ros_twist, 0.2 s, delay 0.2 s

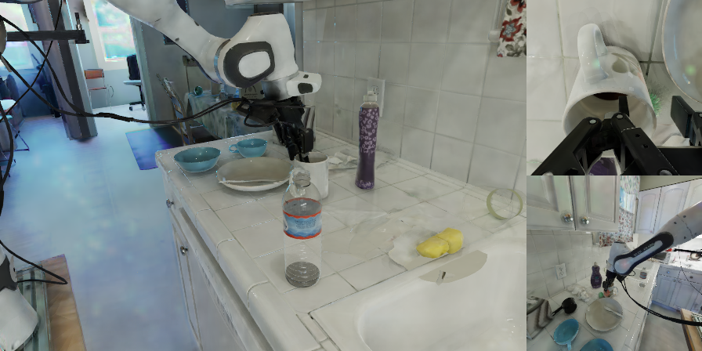R 687 3 90, 23 -1 -97, 4 100 0, 45. Camera 168 -688 405, 47 79 -38, 85 -53 -6

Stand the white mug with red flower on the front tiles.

twist: {linear: {x: -0.001, y: 0.002, z: 0.002}, angular: {x: 0.00, y: 0.00, z: 0.00}}
gripper: {position: 0.045}
